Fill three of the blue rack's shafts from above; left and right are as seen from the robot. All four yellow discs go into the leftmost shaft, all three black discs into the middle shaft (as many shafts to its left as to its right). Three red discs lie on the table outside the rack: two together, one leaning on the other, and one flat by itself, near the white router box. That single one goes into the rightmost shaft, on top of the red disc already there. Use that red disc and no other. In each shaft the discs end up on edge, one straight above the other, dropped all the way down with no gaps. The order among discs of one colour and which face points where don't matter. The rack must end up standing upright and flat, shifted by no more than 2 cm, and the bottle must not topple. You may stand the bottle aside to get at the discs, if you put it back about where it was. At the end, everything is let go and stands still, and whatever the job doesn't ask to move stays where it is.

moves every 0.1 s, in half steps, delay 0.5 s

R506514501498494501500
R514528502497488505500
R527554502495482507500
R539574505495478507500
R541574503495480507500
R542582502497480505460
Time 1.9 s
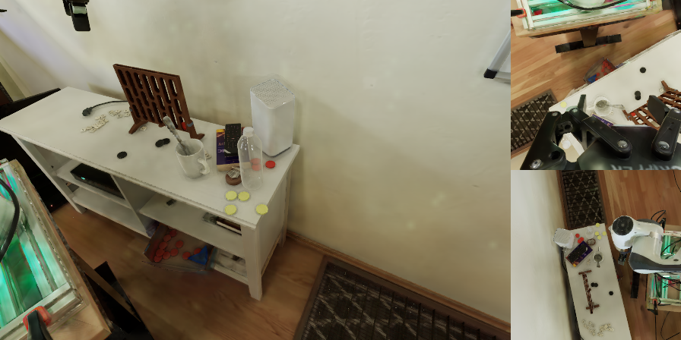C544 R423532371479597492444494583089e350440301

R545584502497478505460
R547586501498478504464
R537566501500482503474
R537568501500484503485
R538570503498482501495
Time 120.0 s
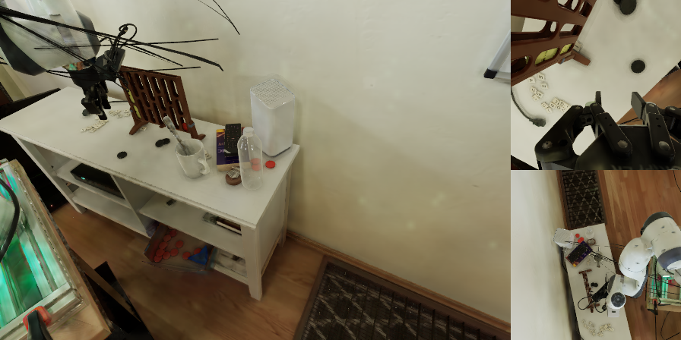C544 R376610430487598514507515401049e412461352

R506526488506542536500
R510526490507542538500
R514528492509542537500
R516528495511544537500
R518530504514538534500
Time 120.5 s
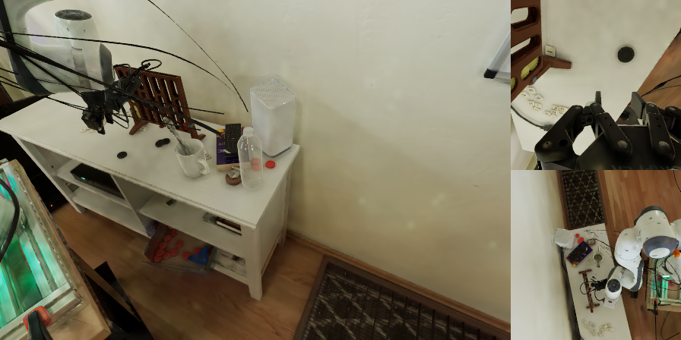C544 R375619423469594516479510403049e424472350

R517528512517530528500
R517524522517524522500
R517518528518518516500
R516506530519512511500
R516500533517508505500
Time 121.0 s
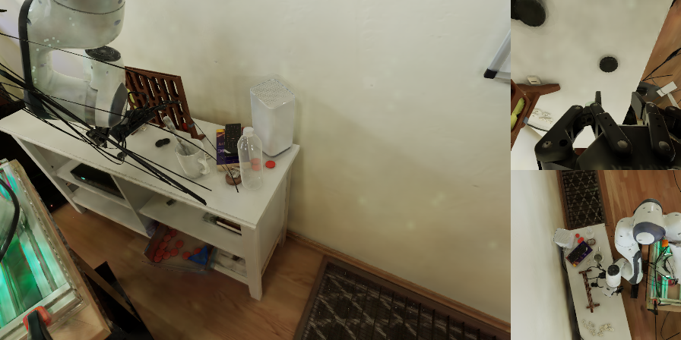C544 R378628416455586525452500412049e436486342

R518498532516504500500
R518500529513502497500
R519500528512500496500
R519500528512500496500
R519498528511498494500
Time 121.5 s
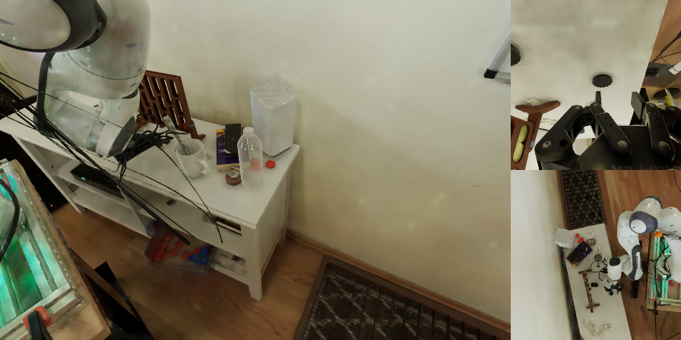C544 R378635414448578534440494420049e444501332

R518492526512498493500
R518488526512498493500
R518486526512498493500
R520484525511498494500
R520484525511500494500
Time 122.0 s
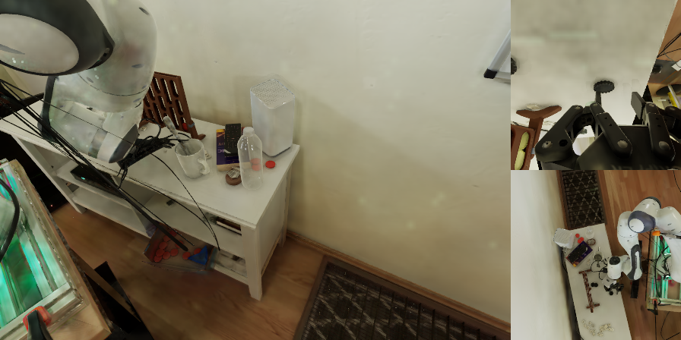C544 R378638415447577535439494421049e445506331

R516484520509500495500
R511486514506498495500
R506490508
R502492503
R503494500
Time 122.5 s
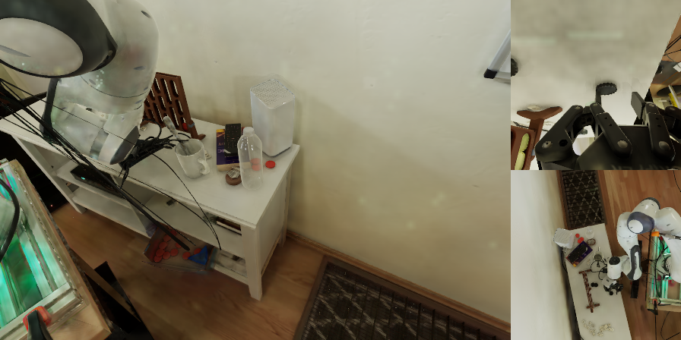C544 R378639416447577537439496421049e445507332

R503496498
R502496496
R499498496
R496498495
R495498494
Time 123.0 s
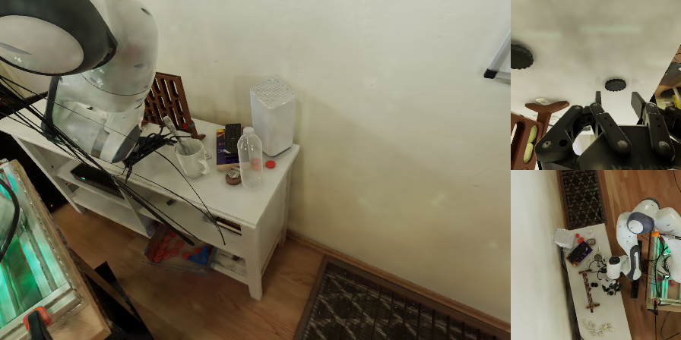C544 R380638419448576539440500420049e444507333

R493504495
R496512495
R498512497
R499518496
R499522496
R500526497
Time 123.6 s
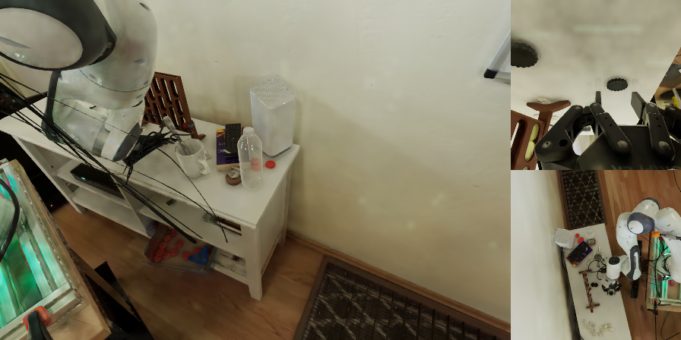C544 R381637419449577539440501420049e444506333

R500528500
R502524503
R502522506
R501518507
R501518507
R501518507
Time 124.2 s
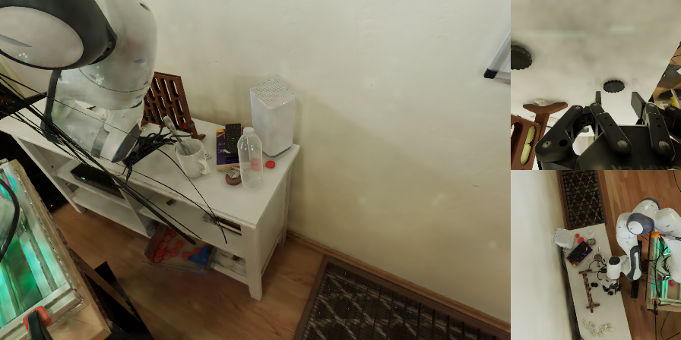C544 R380638418449577538441500420049e444506334

R501518507
R499516506
R498510507
R498506504
hold
hold
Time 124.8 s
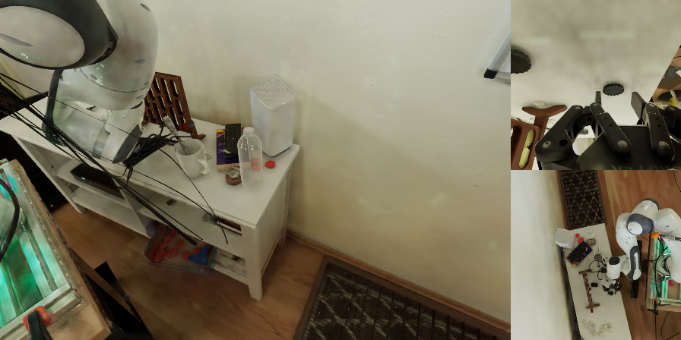C544 R380640417449577538441500420049e444506334

hold
R502496499
R500496497
R500496497
R500496497
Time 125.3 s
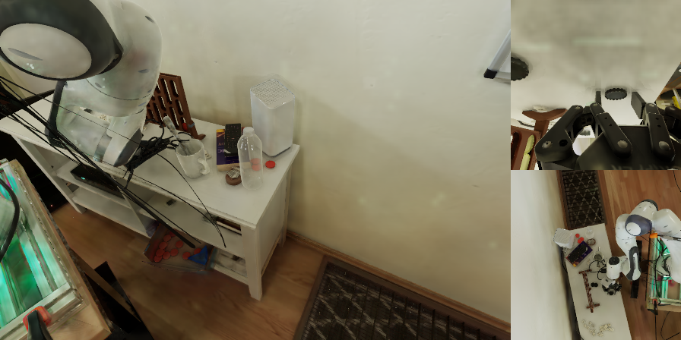C544 R380642418449576539439500420049e444509335

R500498497
R500498497
R500498497
R500498497
R500498497
R500498497
R500498497
R500498497
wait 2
R498498497498500501460
R499498498498500501460
R499500498498502501460
R502500499498502501465
R502500499498502501470
R502500499500500500470
R502500499500500500470
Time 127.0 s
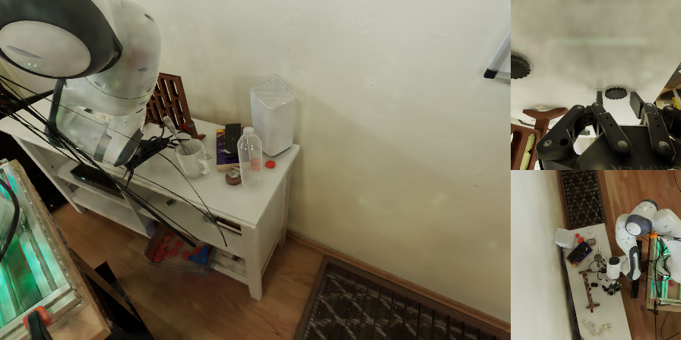C544 R380641418449577539440500420040e444509335

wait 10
R497488500
R496474501498496497490
R491444505498490491490
R485416510496484485490
R475396517496476475490
R469388519494468467490
R469396522495462461490
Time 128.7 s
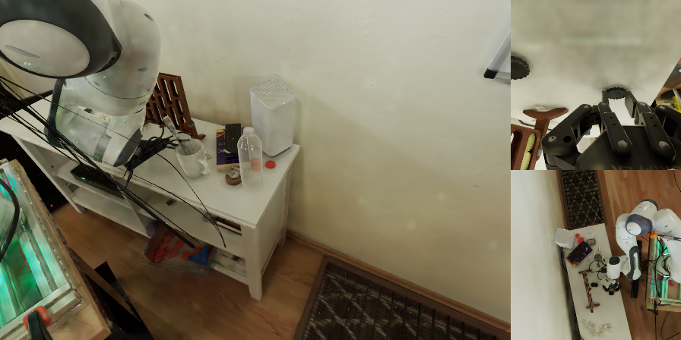C544 R380641418449577539439500420031e444507335

R471406525495460458490
R481420525497460457490
R489430524499462457490
R496436524503464459490
R500438526506464459490
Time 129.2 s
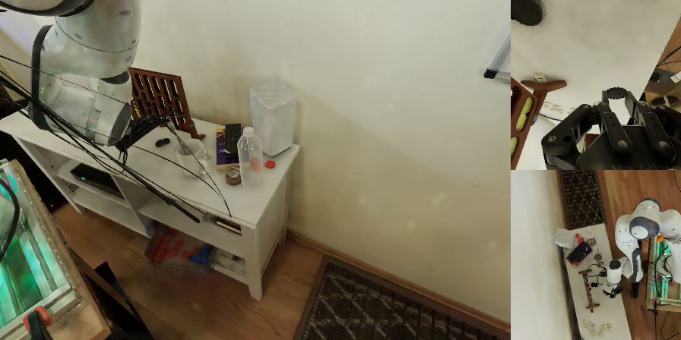C544 R376627421451580534450506414031e439492340

R505438526508464458490
R511438527511462459490
R520436525512462457490
R527434525514462456490
R536432523515464455490
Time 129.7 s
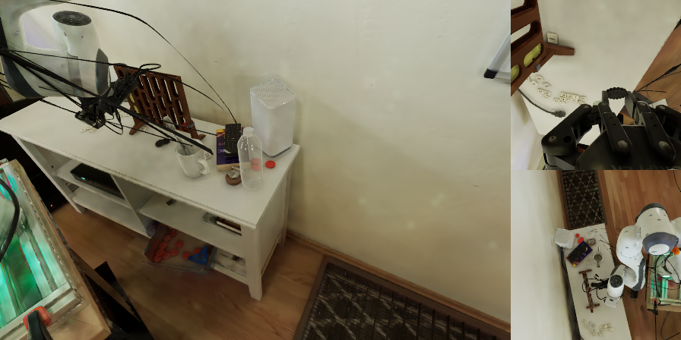C544 R371613425464591523476515404031e423470348

R539428523515464455490
R545426521517464454490
R547424521517464454490
R553424522517464454490
R554422523515464455490
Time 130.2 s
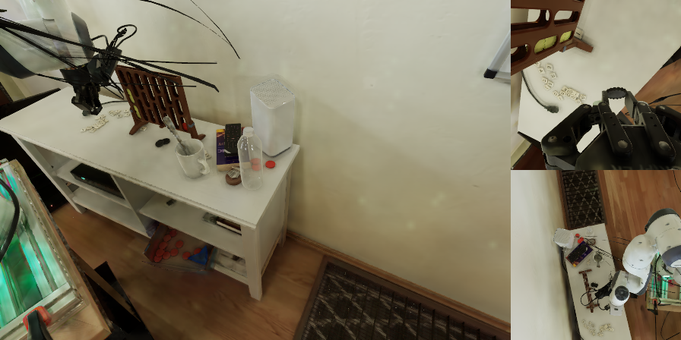C544 R372603429481596523502524403031e408457348

R557422527517462456490
R557420527516462459490
R558422528516460462490
R562424530514460463490
R566428532513458464490
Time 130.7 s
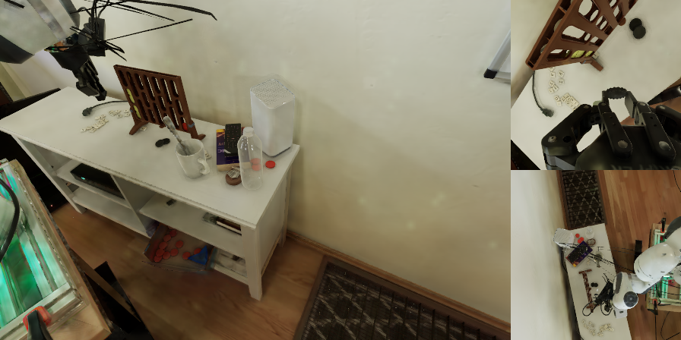C544 R381592432502596529529527408031e392446344

R567430539512456467490
R567436549511456469490
R565440553509454470490
R562452556507454474490
R555462556507456477490
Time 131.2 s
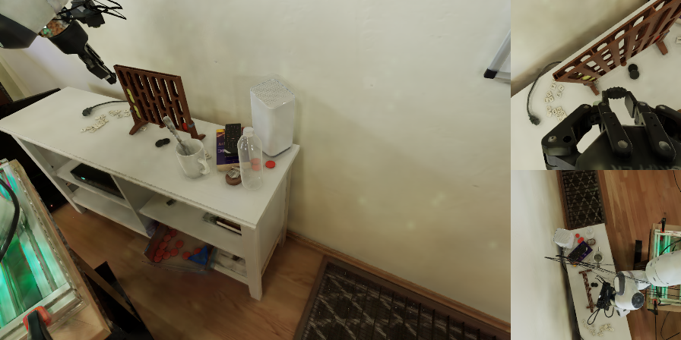C544 R393580434519591537556521420031e379441338

R537474550506464485490
R526494549505468491490
R516508546506470495490
R512516544506474498490
R508514542507482502490
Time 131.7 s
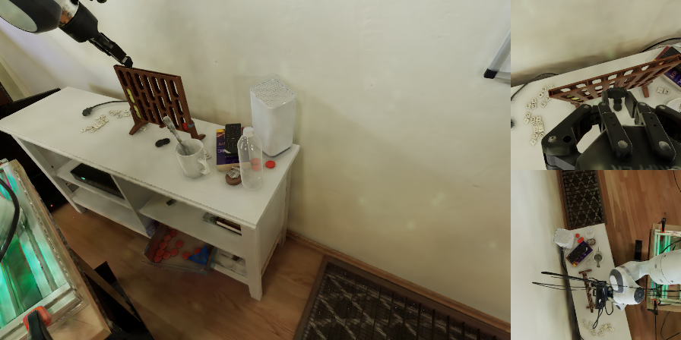C544 R406571438530584546578507438031e376440336

R501516540507490505490
R494516538505494506490
R492516535505496506490
R490516533505498506490
R491518530505498506490
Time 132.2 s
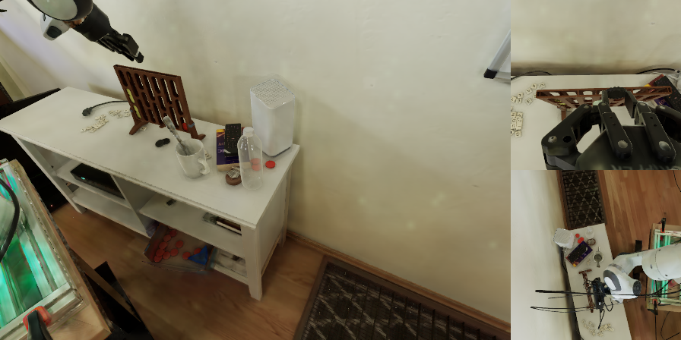C544 R413570441530580552589497454031e381441337

R491514530506498508490
R491508530506498508490
R492502532506498508490
R494498531508498507490
R494498531507498505490
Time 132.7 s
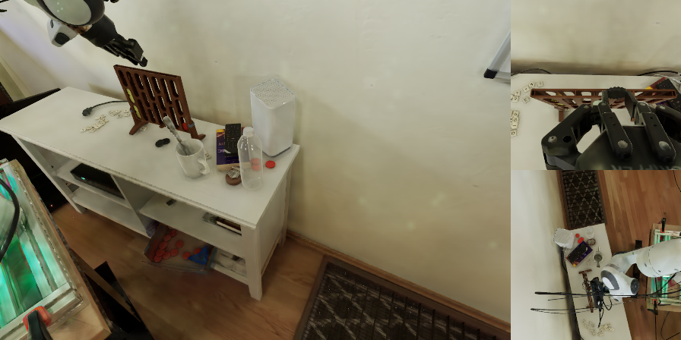C544 R414574442529580553590496456031e386442339

R492498529505500506490
R494498525505500506490
R496500518
R497502510
hold
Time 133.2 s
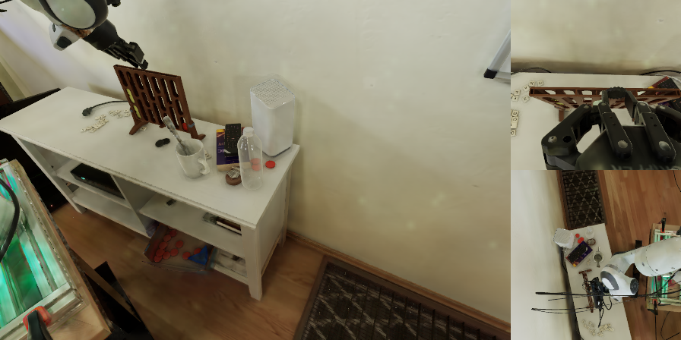C544 R413575442528580553590497457031e388443339

hold
hold
R500498497
R500496497
R500496497
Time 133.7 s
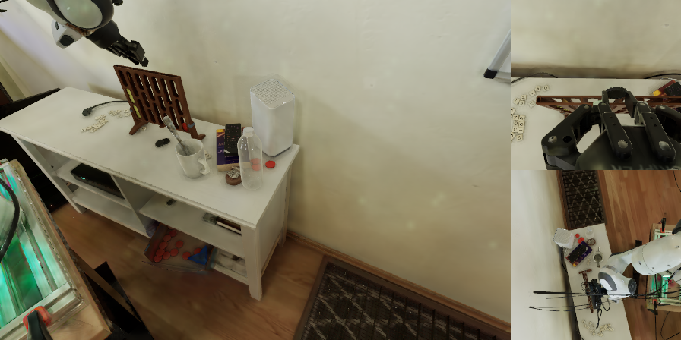C544 R412575446526579556590501457031e391445340

R500498497
R502498496
R502498496
R502496496
R500496497
R500498497
R500498497
R499500496
R498500497
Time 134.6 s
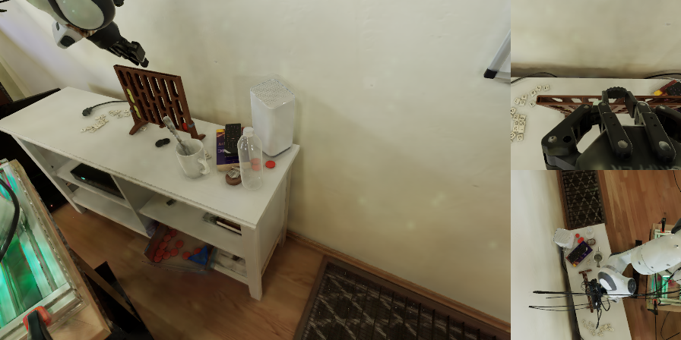C544 R412575446525579556590501457031e392445340

R498502497
R496502495
R498502497
hold
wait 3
R497506500
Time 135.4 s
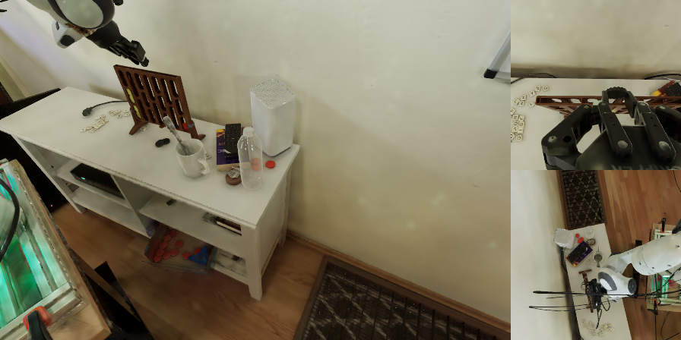C544 R413575446526579556590501457031e391445340

R497512500
R497514500
R498512501
R500510503
R501508504
R501508504
R499508506
R499506506
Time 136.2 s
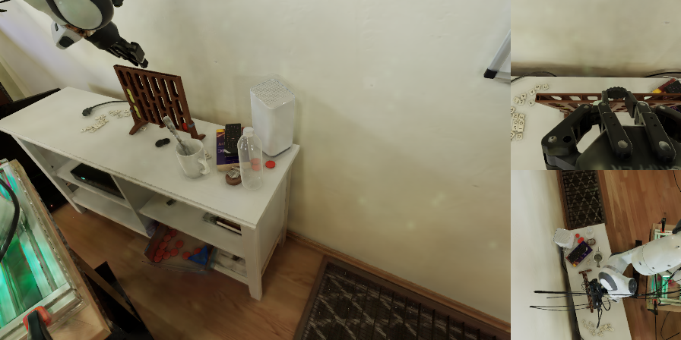C544 R412576445526579555590501457031e391444340

R498506504
R500504503
R501500504
R501498504
R501496504
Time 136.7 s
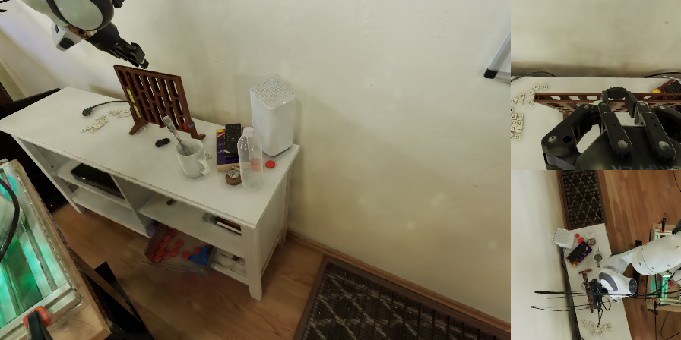C544 R412576445526579555590500457031e391445340

R502496506
R501496504
R501498504
hold
hold
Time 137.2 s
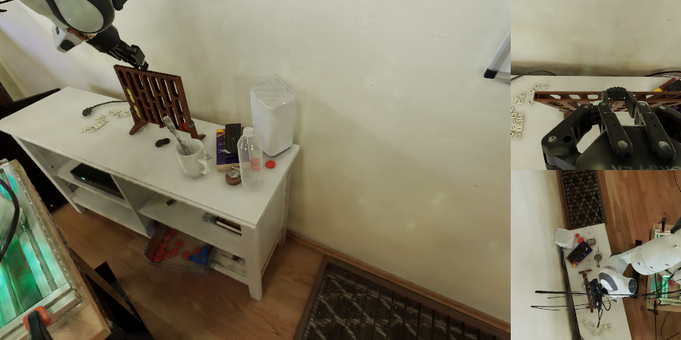C544 R412577445526579555590501457031e393445341

hold
hold
R499504498
R499506498
R499510498
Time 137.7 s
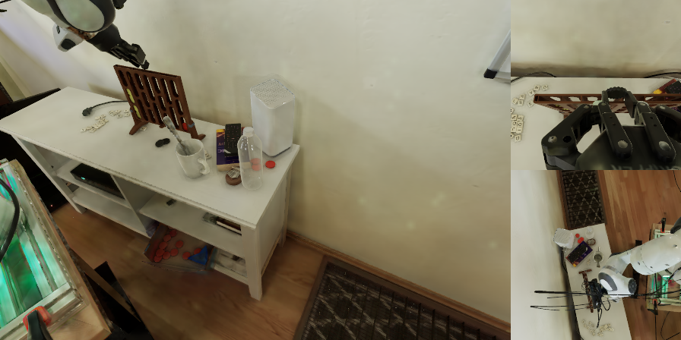C544 R412577446526579556590501457031e393445341

R502512499
R502514499
R502516499
R502516499
R502516499
R502512499
R502506499
R500506497
R500506497
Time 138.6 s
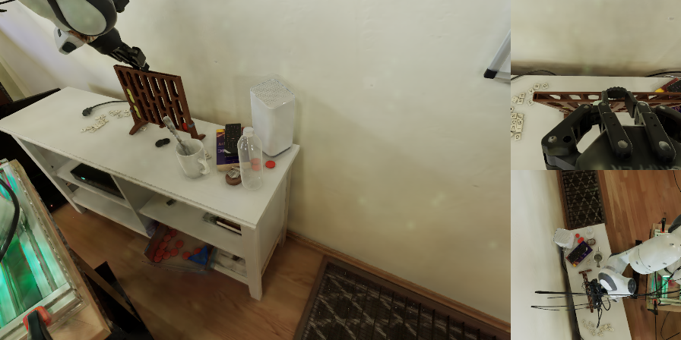C544 R412579445525579555590501457031e394446341

R500506497
R500506497
R500506497
R500506497
R499506496
R499508496
R499508496
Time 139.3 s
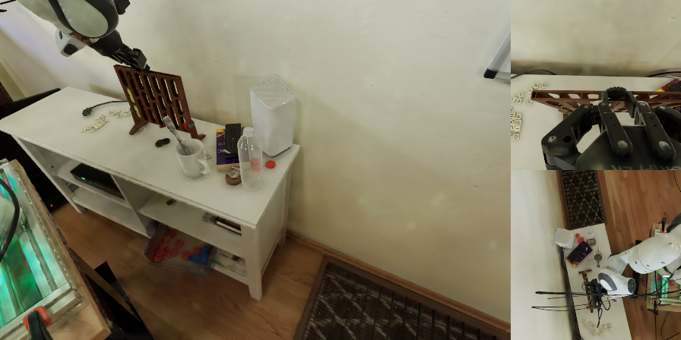C544 R412580446525579556591500458031e396447341

R499508496498500501514
R499508496498500501514
R499508496498500501514
R501506494498500501507
R502504493
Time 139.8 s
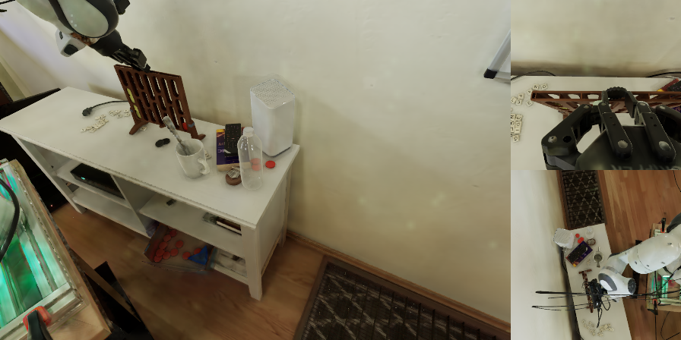C544 R412580446526579556590501457031e396447341

R502504493
R502504493
R502504493
R502504493
R502504493
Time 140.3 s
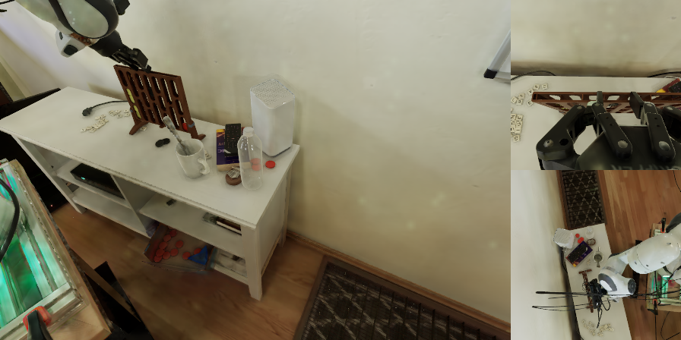C544 R412580446526579556590501457045e396447342

R502504493
R500484490
R499464486497502500500
R490450462497514500500
R483436440497524500500
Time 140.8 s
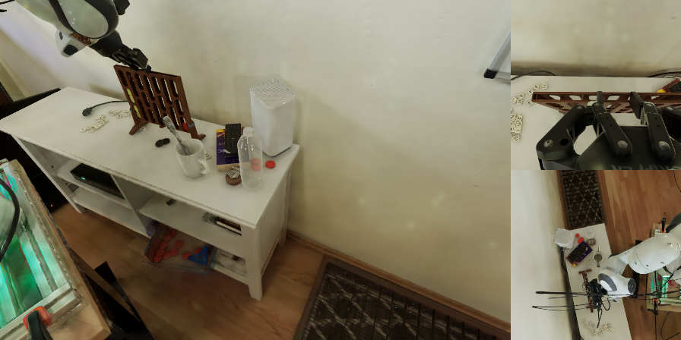C544 R412580446526579556590501457045e395447342

R480458416498536497460
R477484403498544494460
R481496418497536492460
R494524431498536491469
R507546444499536493480
R508560453499536496490
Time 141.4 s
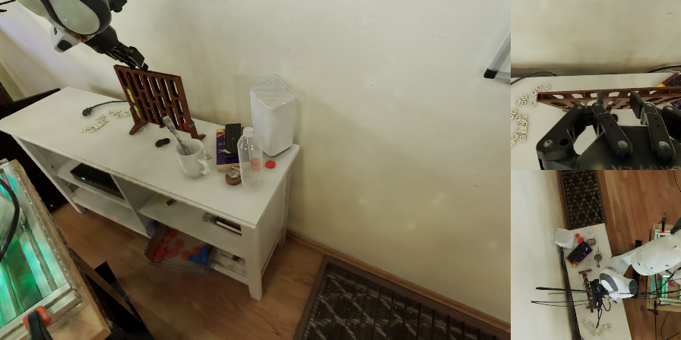C544 R410578443527580554587503451043e391445340

R507576467499534498500
R505588478498532501500
R504596486497530502500
R500576490497522505500
R502580496495520507500
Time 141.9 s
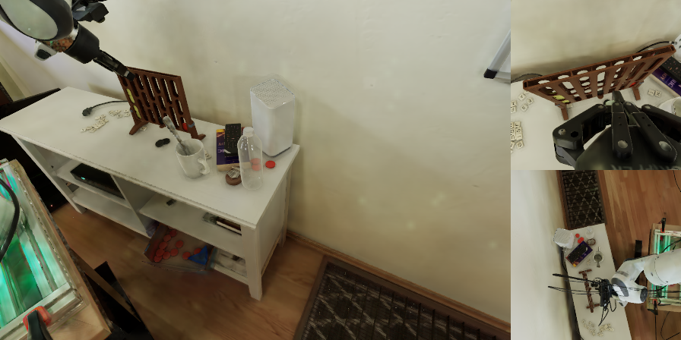C544 R408582432540579546574501433000e381441339

R509582505497522505500
R513590510498524504500
R509572511498518504500
R507578512498516504500
R510582515498516501500
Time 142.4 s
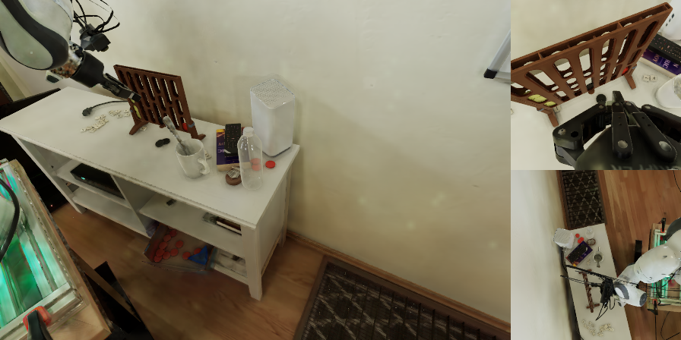C544 R409596428548579538562500421000e394448346

R514592517498516501500
R510572515498512501500
R508572517498510501500
R511564517498508501500
R512560516
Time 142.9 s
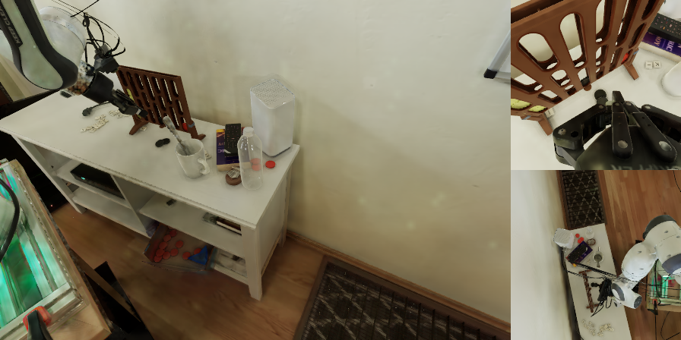C544 R410610428552580532552500414000e407459354

R512554516
R513546513500504500500
R513536513
R511520511
R510514510
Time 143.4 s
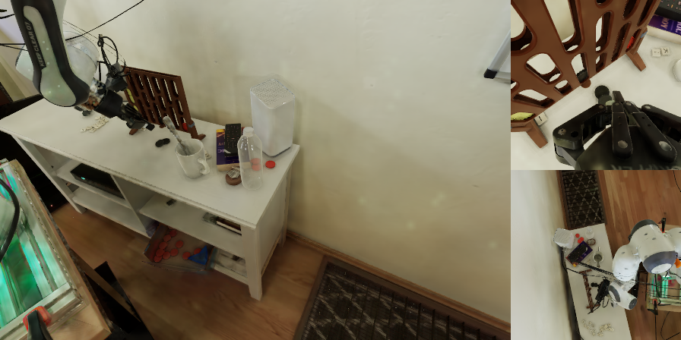C544 R410624429553580527545500411000e414471363

R511512507
R512512506
R512514506
R512514506
R511510507
